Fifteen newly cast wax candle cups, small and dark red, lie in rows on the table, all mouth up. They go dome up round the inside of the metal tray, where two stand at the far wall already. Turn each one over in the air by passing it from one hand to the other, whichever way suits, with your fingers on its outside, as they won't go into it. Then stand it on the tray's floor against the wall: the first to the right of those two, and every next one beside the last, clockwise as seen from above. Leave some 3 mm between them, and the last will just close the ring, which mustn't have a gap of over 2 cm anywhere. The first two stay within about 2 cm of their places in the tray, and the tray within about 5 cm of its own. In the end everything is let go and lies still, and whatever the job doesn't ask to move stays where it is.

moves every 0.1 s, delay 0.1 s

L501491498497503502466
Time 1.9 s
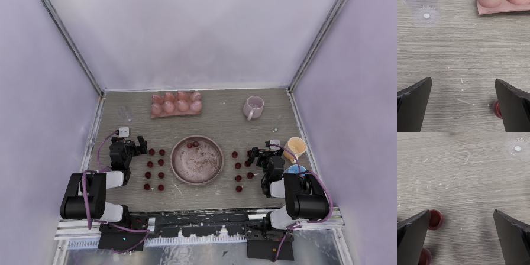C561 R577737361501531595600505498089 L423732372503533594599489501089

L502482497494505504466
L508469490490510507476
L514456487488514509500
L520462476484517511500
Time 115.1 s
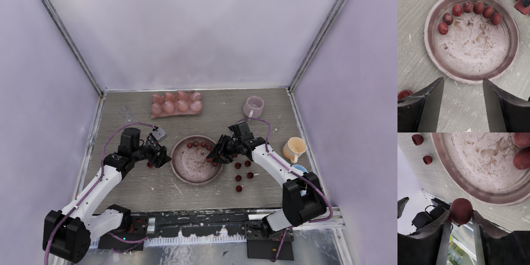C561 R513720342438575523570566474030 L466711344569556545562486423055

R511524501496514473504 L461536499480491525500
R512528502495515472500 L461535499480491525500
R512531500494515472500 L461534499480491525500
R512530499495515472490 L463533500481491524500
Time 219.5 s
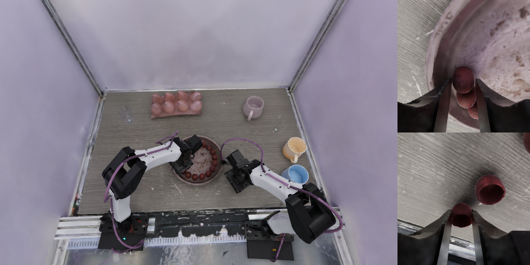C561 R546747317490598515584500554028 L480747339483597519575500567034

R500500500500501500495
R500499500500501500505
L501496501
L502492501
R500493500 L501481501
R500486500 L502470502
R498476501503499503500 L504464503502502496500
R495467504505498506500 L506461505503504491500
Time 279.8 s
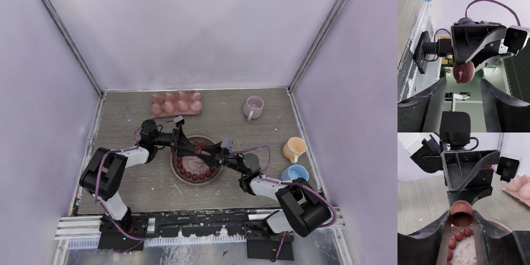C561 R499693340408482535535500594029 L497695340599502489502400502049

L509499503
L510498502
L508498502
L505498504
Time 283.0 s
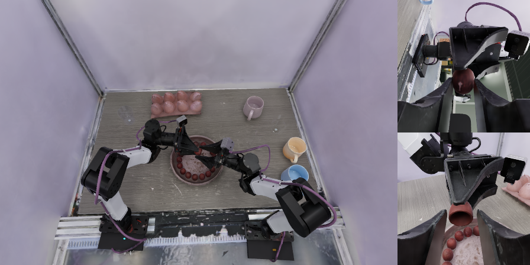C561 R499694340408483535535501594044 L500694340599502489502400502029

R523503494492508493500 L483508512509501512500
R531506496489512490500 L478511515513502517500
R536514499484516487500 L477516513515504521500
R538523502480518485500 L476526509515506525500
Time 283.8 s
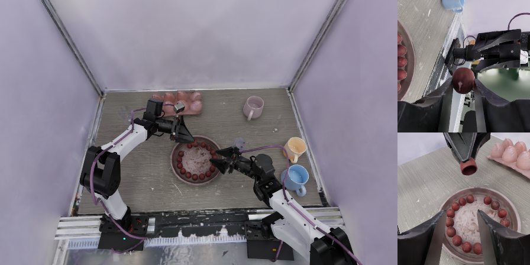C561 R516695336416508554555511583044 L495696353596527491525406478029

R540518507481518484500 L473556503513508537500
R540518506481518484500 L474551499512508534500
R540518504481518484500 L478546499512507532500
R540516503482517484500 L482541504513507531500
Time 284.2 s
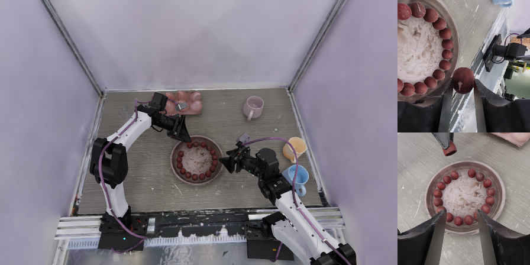C561 R526699338429530564570516570044 L490709360582556494551422464029

R541514504483517484500 L486540505513508530500
R541513504483517484500 L486539507513507529500
R541514504482517484500 L485540508513507529500
R541514504482517484500 L484539508513506529500
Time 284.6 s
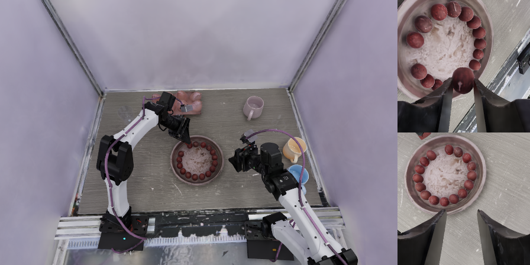C561 R537703338446550567582515555044 L488719364565576499566443451029

R541514504483516484500 L485538508514506529500
R538512504485515485500 L485535507513506527500
R530509503488512488500 L486527506511505522500
R526506503490511489500 L487523507511504520500
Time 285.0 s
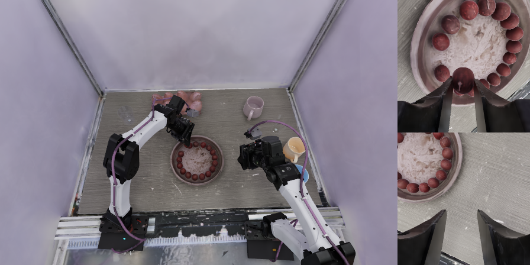C561 R548707339464568564591511539044 L487729366546589506574465442029

R523503504491510490500 L488520507510504519500
R521501506492509491500 L490518506510504517500
R519500507494509492500 L491517503508504516500
R514499506496507495500 L491512502506504512500
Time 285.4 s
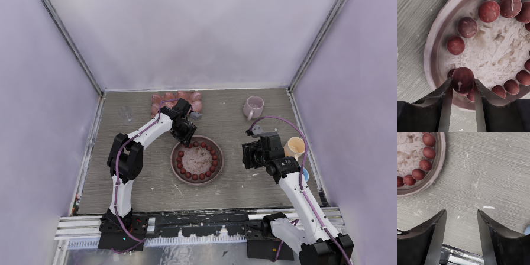C561 R553709339475577559595506532044 L486733368533594513576482438029

R513499505497507495500 L490511500505503511500
R513498506497507495500 L490512499504503511500
R513498508496508495500 L491515498505504513500
R514498508496508495500 L491517496504504513500
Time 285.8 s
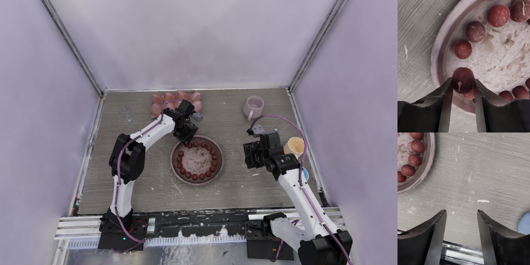C561 R556710338482581556596502528044 L485735370527595518577491437029

R511498508497507497500 L491516495503504512500
R509497507499506498500 L489513494501503509500
R506496506500505499500 L488512494499502508500
R504496507501504500500 L488511493498502507500
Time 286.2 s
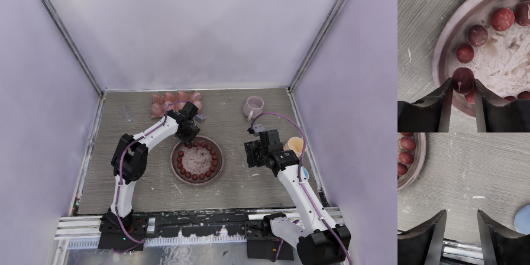C561 R558711338486583553597500525044 L486736371522595522576497435029

R504495508501504500500 L488511492498502507500
R503495508501504500500 L489511492498502506500
R503495507501503500500 L490510491498502506500
R502498504 L492508492497502504500
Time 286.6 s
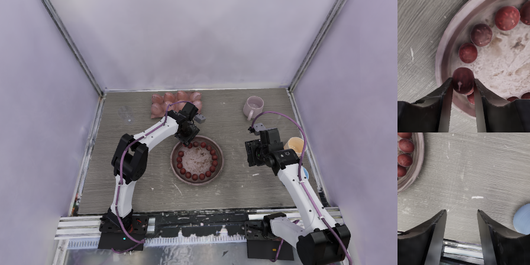C561 R559710339488583554597500523044 L484737370519596522576500435029

R501500502 L495504494498501503500
L498502496
L498501496
L499501497
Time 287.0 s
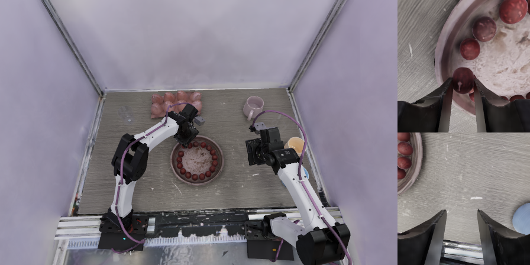C561 R560710340488583554598500521044 L483739369517596521575501434029

L500500498
hold
hold
hold
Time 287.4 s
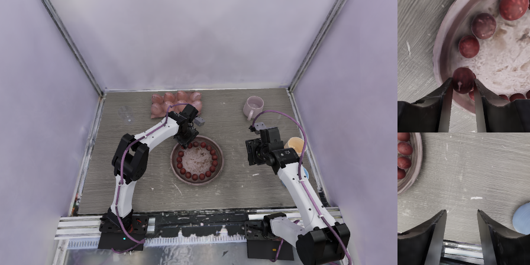C561 R560710340488583554598500521044 L483739368516597520575501434029

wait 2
L501504501
L501509501
L501513501
L501515502
L503513503
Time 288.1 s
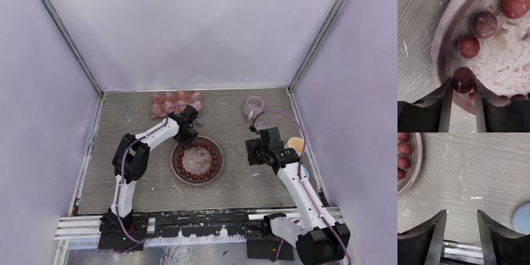C561 R560710340488583554598500521044 L482741368515597518575501434029

L504510505
L504509505
L503507504
L503508504
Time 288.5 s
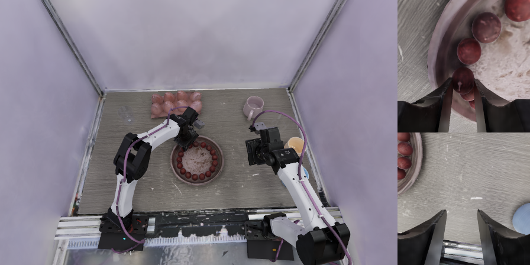C561 R559710340488583554598500521044 L482744368515597518575501434029

L503508504
L503506504
L503504503
L503502503
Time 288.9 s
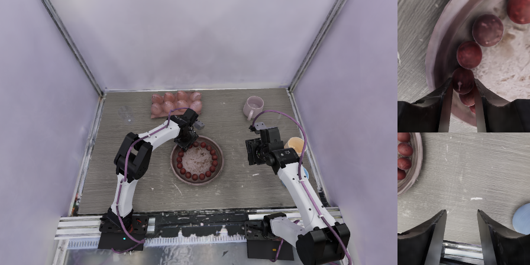C561 R559709340488583554598500521044 L482746368515597518575501434029

L503501504
L503501504
L502501503
L502501502
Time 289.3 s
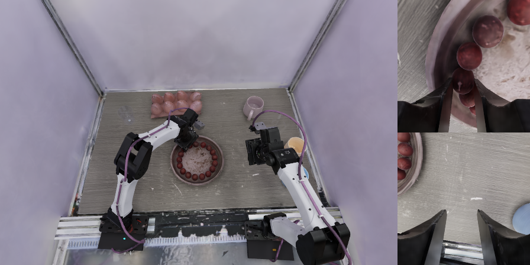C561 R559709340488583554598500521044 L482746368516597519575501434029

L501501502
hold
hold
hold
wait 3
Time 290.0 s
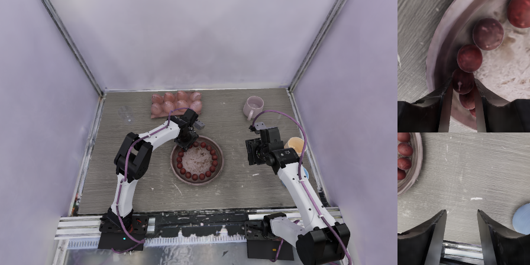C561 R559709340488583554598500521044 L483747369516597520575501434029

hold
L499500498
L499500498
L499500498499500501514
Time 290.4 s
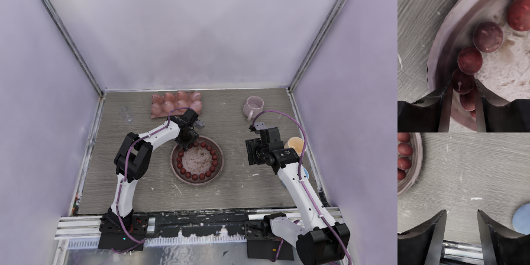C561 R559709340488583554598500521044 L483747369517596521575501434029

L499500498499500501505
L499500498
L498500498499500501494
L498500499
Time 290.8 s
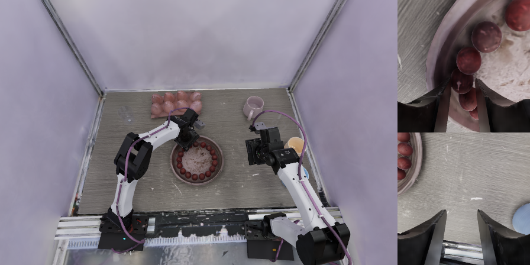C561 R559709340488583554598500521044 L483747369517596520575501434034

L499500499
hold
L501495501
L502490503
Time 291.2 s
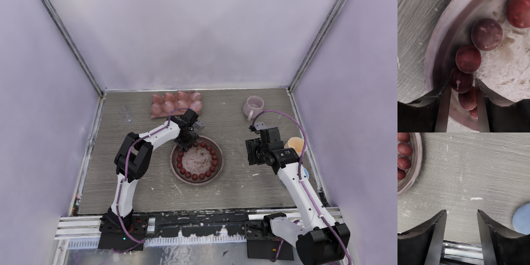C561 R559709340488583554598500521044 L483747368516597519575501434034

L502479503
L503468505
L503457505
L502449503
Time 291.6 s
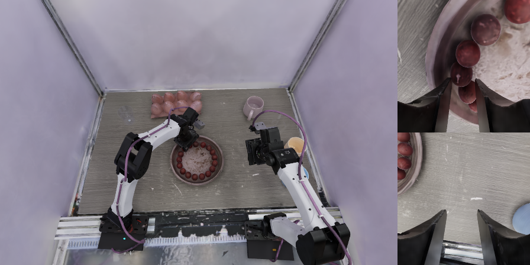C561 R559709340488583554598500521044 L483744368515597518575500434034

L497448500503499498500
L493448497504498498500
L481446490507494496500
L472441487510490494500
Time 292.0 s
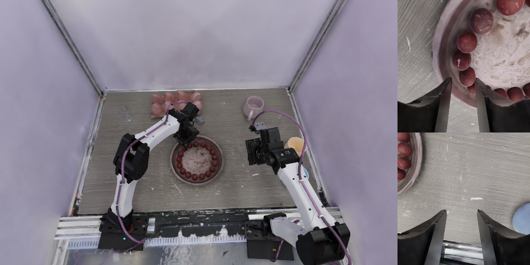C561 R559709340488583554598500521044 L482735367514598517575500434034

L464445484513487493500
L459453485513485492500
L467468491512487494500
L469476493511487494500
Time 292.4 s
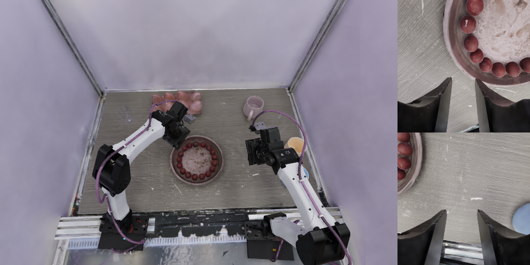C561 R559709340488583554598500521044 L472722360517595525581501441034

L470479493512488494500
L472481493511489494500
L469477493513488493500
L468475494514487492500
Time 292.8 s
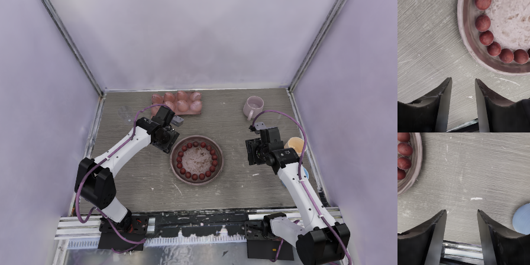C561 R559709340488583554598500521044 L462718354516594531586502449034

L471481495512489493500
L472482495512489494500
L476484497511490495500
L478488496510491495500
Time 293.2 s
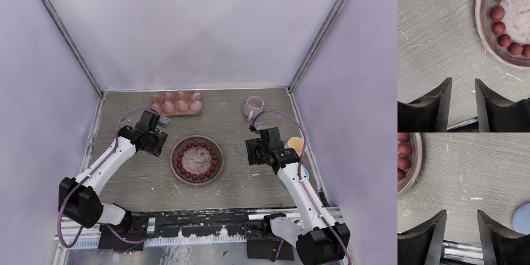C561 R559709340488583554598500521044 L453714349517590540591502458034

L480488497509492495500
L486489501509493496500
L489490502508494496500
L491492502508495497500
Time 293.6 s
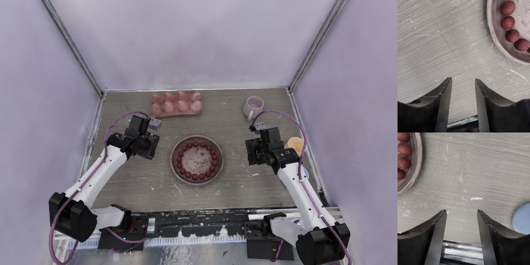C561 R559709340488583554598500521044 L447712346516588545593502464034

L490493502507495497500
L491492502507496497500
L491491503507496497500
L492492502507496497500
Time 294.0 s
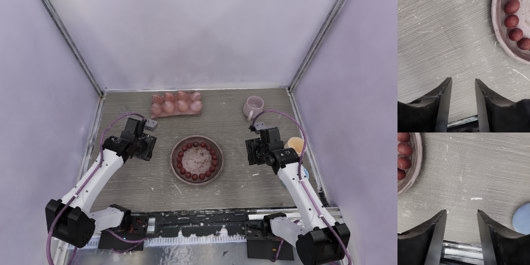C561 R559709340488583554598500521044 L444712345515587547594501467034

L493493502507497497500
L496493503506497497500
L498493505506498497500
L500494506505499498500
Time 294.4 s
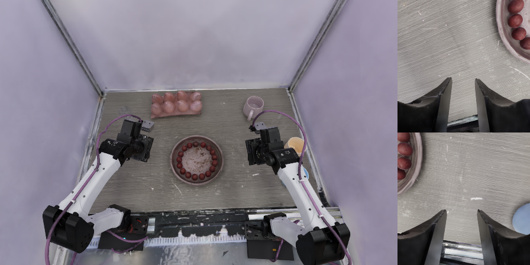C561 R559709340488583554598500521044 L442711344515586549595501469034

L500494506505499498500
L501494506505499498500
L501494506505499498500
L500495505505499498500
L500496504504499498500
L500498503
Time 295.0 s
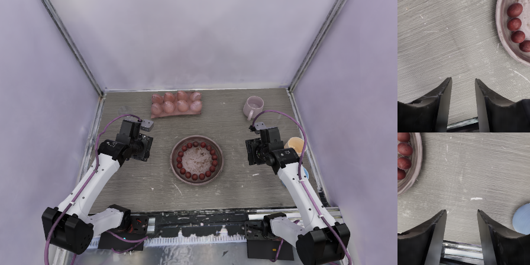C561 R559709340488583554598500521044 L442710345515584552595501470034

L501499502
hold
hold
hold
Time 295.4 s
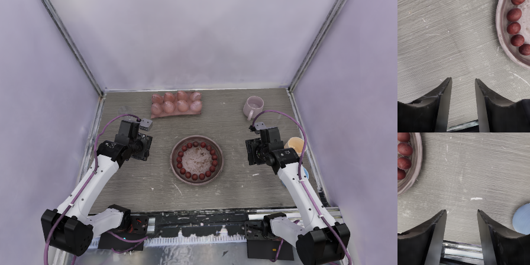C561 R559709340488583554598500521044 L442709345516583554595501470034

hold
hold
hold
hold
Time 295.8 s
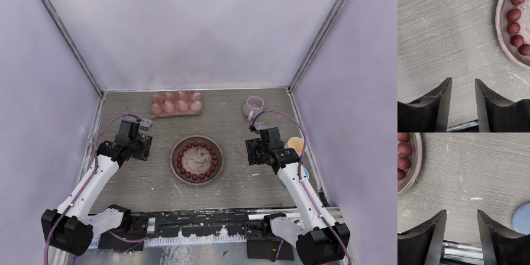C561 R559709340488583554598500521044 L442709345516583554595501470034

hold
hold
hold
hold
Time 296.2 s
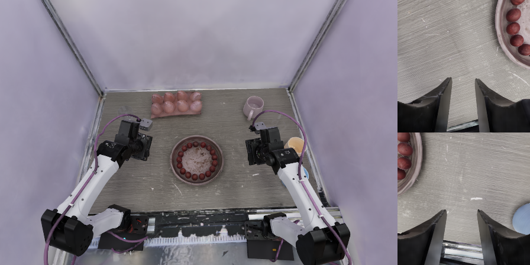C561 R559709340488583554598500521044 L442709345516583554595501470034

hold
hold
hold
hold
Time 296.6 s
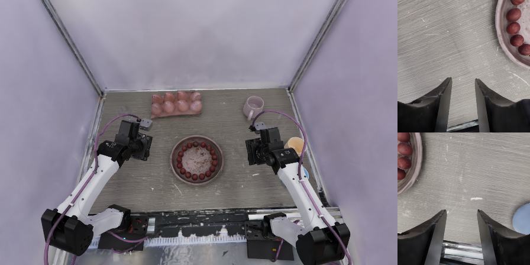C561 R559709340488583554598500521044 L442709345516583554595501470034

done
